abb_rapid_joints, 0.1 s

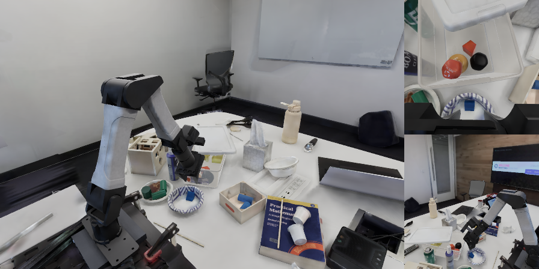R joints 12 116 50 7 -4 -9, 369 82 98, 49 17 -86, 36 -93 2, 47. Camera -105 -469 663, 63 63 -44, 69 -72 -4
MoveAbsJ [11.8,116.0,50.1,6.8,-4.0,-8.8], vmax, fine, tool0;
g_MoveTo 47.1;

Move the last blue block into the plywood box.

MoveAbsJ [12.3,117.9,49.5,8.5,-5.1,-7.6], vmax, fine, tool0;
